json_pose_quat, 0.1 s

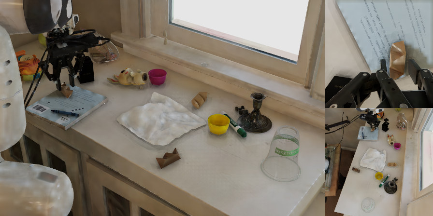R 531 240 42, 2 0 -100, -85 53 -1, 38. Camera -409 -484 696, 77 33 -54, 40 -92 0
{"arm": {"position": [0.531, 0.240, 0.042], "rotation": [0.007, -0.485, 0.875, -0.003], "gripper": 0.038}}

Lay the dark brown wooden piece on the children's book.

{"arm": {"position": [0.524, 0.230, 0.085], "rotation": [-0.001, -0.466, 0.885, 0.001], "gripper": 0.039}}
